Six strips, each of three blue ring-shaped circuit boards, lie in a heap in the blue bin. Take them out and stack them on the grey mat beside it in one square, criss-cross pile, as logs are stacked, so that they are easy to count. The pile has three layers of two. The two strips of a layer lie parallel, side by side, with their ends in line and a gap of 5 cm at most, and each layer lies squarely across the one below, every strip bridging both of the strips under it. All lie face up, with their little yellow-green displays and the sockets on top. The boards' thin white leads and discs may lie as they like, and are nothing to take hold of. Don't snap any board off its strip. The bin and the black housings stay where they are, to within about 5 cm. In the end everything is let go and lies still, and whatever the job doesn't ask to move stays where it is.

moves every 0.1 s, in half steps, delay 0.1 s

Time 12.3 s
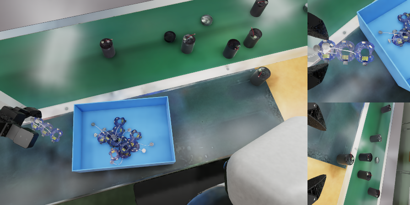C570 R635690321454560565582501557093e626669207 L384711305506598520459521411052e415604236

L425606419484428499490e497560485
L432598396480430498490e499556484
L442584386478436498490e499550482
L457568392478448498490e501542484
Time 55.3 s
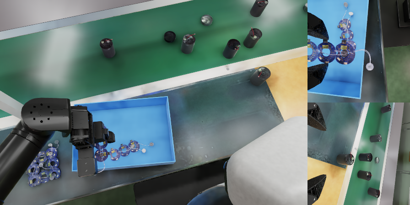C570 R635690321454560565582501557093e626669207 L445708287501600497402501482053e413615225

L423424496502458502490
L425424497504458501490
L425426497504458501490
L424424494502458502490
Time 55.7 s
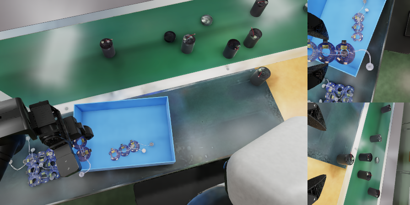C570 R635690321454560565582501557093e626669207 L430693285501600498411500454053e412611214

L423424496502458502490
L437436499504458501490
L449448499504458501490
L474472497502478500490
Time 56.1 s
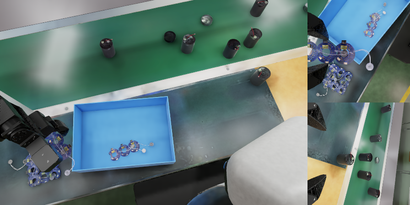C570 R635690321454560565582501557093e626669207 L417680284500600498429499430053e412610206

L492488501
hold
hold
hold
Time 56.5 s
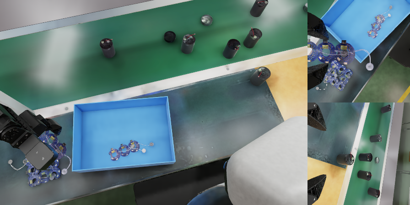C570 R635690321454560565582501557093e626669207 L415678283500600499433499426053e412609205

hold
L501508504498494498490e499500504
L500530512497480491490e498504512
L496564522495464483490e498508522
L484596523491448480490e498514532
L463624522489436484490e499518538
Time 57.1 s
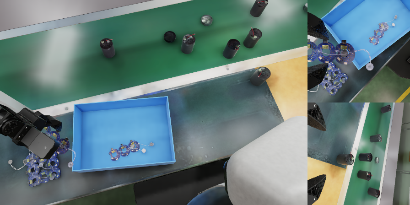C570 R635690321454560565582501557093e626669207 L414686287509600499449504414053e412611207

L441644512490430490490e499526540
L414658492488426500490e501530539
L394660468486430512490e503534537
L385646451486438520490e504534533
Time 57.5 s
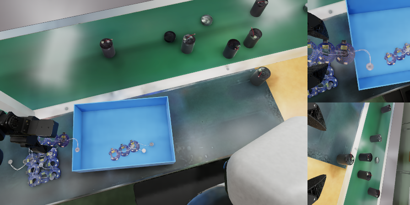C570 R635690321454560565582501557093e626669207 L399713290514599500497500400053e412615215

L391622438488450522490e506532525
L410590439490464521490e505526517
L445556455493478515490e504518511
L479524480497492506490e501508504
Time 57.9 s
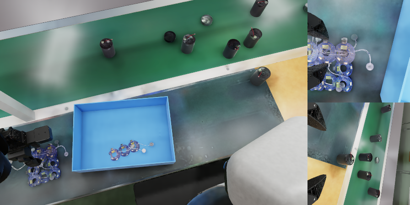C570 R635690321454560565582501557093e626669207 L379735280500600496530496405053e413621219

L499508496
hold
hold
hold
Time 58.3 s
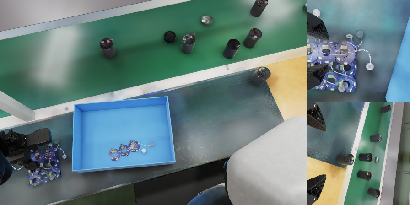C570 R635690321454560565582501557093e626669207 L378737278499600495532496405053e413622220

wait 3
L500508500
L500516500
L500516498
L499514496
L498510498
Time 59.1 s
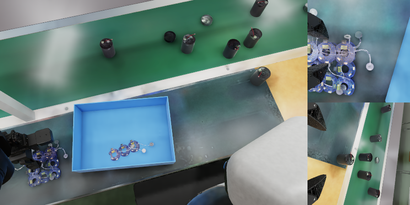C570 R635690321454560565582501557093e626669207 L378739279499600496532496405053e413623221

L500508498
L500504498498500502514
L501502496498500502512
L501502496500500500510
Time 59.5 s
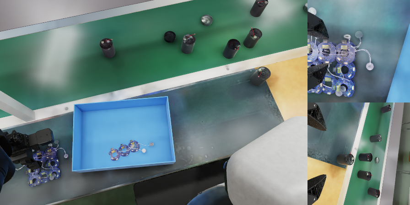C570 R635690321454560565582501557093e626669207 L378740279498600495532496405057e414623222

hold
L499500496
L497500495
hold
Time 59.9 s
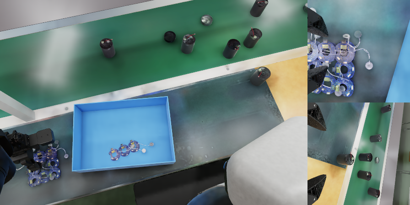C570 R635690321454560565582501557093e626669207 L378740279498600495532496405063e414623222

L498490500
L500480500
L519462506500498500460
L539450509502496500460
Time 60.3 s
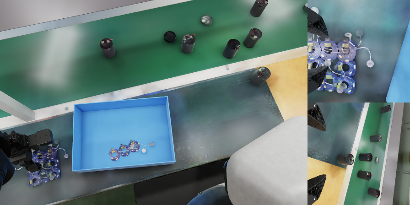C570 R635690321454560565582501557093e626669207 L378738278498600494533495406060e413622220

L564444516506498499468
L576444516504498499486
L584444517504498499500
L584444519506498499500
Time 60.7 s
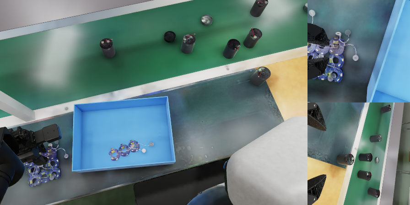C570 R635690321454560565582501557093e626669207 L390728279499600496536496407025e412617212

L582444517504498499500
L582444517504498501500
L582444517504498501500
L585444515504498499500
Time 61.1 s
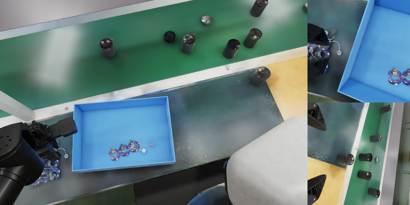C570 R635690321454560565582501557093e626669207 L406717281498600497539498408024e412614207

L569452515504496499500
L557460512
L531478510
L515490509
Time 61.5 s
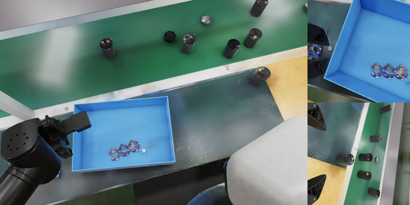C570 R635690321454560565582501557093e626669207 L418709283499600499542500409024e412613207

L504498503
L502498502
L502498502
L501498504
L502498502
L509502508502500498500e499502504
L527516519505498497500e498506520
L551536534507498497500e498514542
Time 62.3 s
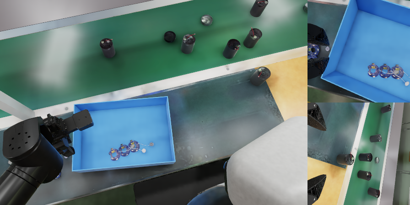C570 R635690321454560565582501557093e626669207 L421709285500600501542501409024e412614209

L579552537505498495500e501524563
L596564534501498494500e506532576
L603568525e511538583
L607570513e519540585
